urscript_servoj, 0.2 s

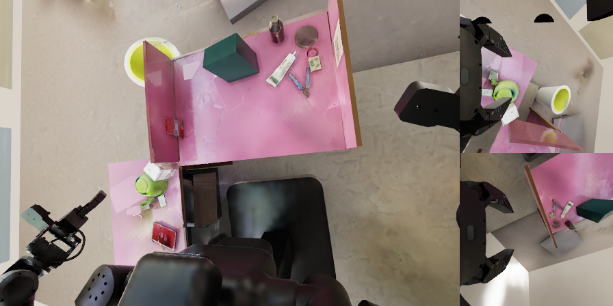R joints -93 -113 75 -137 -18 47 58, 413 -497 331, 60 -7 -80, 72 -39 58, 100. L joints -68 154 -63 -140 132 46 26, 202 542 266, 41 31 -86, 44 -89 -11, 108. Camera 273 -237 853, 5 34 -94, -11 -93 -35
servoj([-1.6319, -1.9778, 1.3018, -2.3833, -0.3222, 0.8211, 1.0166]) # right
rq_move(17) # right
servoj([-1.1787, 2.6959, -1.0999, -2.4505, 2.2993, 0.8068, 0.4544]) # left
rq_move(0) # left

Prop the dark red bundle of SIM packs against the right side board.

rq_move(19) # right
servoj([-1.2490, 2.7538, -1.3362, -2.4200, 2.3321, 0.7862, 0.5569]) # left
